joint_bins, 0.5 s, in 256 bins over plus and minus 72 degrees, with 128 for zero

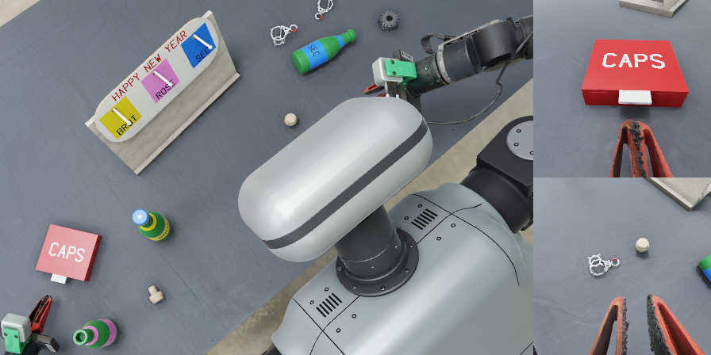R joints 14 81 -23 -36 -31 15, 243 -270 195, 41 57 -71, 81 -59 0, 13. L joints 9 106 -103 74 -46 -39, 368 457 41, 56 -73 -39, -79 -61 0, 0. Camera 90 121 1064, 18 -15 -97, -64 -76 0

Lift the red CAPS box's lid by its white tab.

128 128 128 128 128 128 36 129 133 126 126 131 131 0
